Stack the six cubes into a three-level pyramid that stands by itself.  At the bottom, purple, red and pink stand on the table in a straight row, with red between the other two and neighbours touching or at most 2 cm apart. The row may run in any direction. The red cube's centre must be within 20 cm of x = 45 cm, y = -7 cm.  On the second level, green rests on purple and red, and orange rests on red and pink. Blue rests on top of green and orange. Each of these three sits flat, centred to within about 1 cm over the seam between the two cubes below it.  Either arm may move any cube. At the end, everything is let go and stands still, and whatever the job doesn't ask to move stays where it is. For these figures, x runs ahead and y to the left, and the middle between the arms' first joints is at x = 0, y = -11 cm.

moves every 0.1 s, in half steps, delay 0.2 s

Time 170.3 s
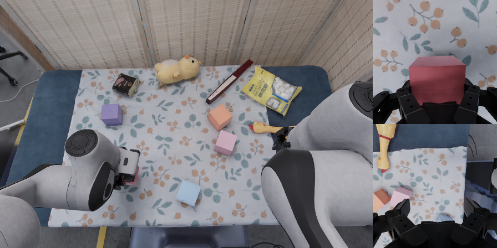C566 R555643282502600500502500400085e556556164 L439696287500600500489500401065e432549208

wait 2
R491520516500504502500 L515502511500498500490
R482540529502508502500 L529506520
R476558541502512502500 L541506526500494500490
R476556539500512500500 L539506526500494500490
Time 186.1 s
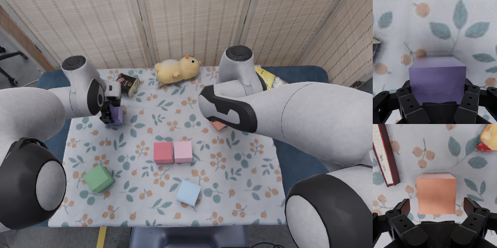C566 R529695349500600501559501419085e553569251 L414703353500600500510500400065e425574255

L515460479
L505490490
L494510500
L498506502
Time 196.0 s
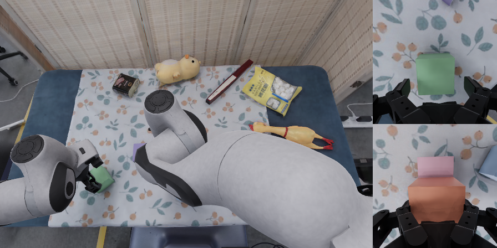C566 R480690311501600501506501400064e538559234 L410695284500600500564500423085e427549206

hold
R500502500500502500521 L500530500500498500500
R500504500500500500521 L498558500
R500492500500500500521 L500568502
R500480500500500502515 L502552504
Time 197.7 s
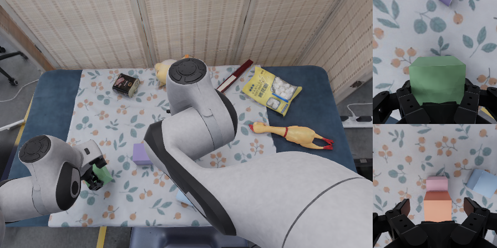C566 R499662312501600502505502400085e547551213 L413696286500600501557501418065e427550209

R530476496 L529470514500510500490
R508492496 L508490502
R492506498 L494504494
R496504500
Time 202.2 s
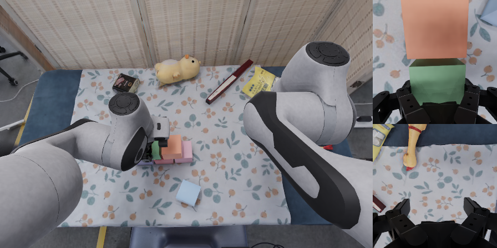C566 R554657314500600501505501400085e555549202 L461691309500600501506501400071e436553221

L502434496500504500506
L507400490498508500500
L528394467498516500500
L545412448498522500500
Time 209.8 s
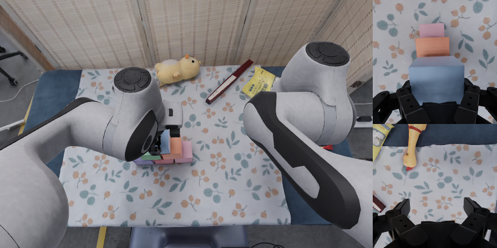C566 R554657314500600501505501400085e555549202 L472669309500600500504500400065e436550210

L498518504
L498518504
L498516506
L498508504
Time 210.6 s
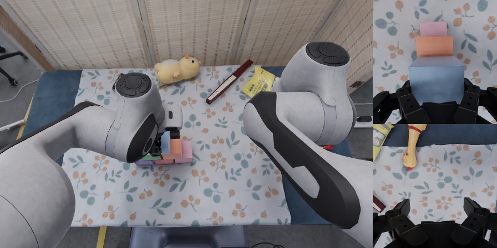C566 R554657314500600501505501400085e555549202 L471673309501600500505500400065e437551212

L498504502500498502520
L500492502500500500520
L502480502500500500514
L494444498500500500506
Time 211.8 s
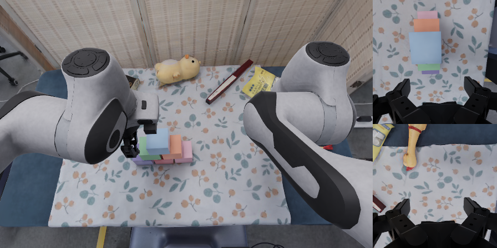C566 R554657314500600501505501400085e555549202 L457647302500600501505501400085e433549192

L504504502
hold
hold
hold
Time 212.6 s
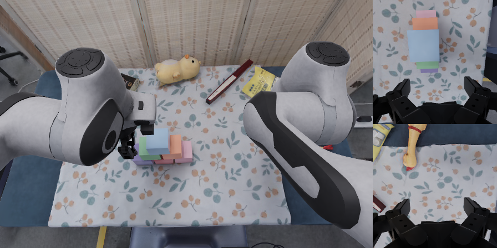C566 R554657314500600501505501400085e555549202 L458648303500600501505501400085e432549191

hold
hold
hold
hold
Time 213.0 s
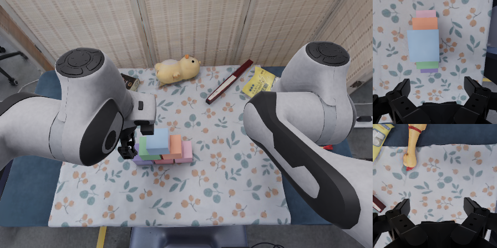C566 R554657314500600501505501400085e555549202 L458648302500600501505501400085e432549190

hold
hold
hold
hold
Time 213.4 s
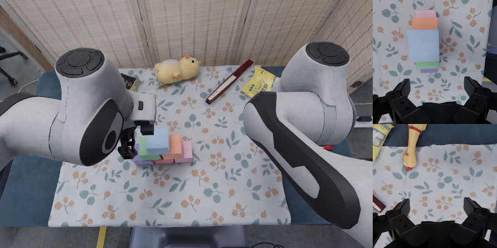C566 R554657314500600501505501400085e555549202 L458648302500600501505501400085e432549190

done
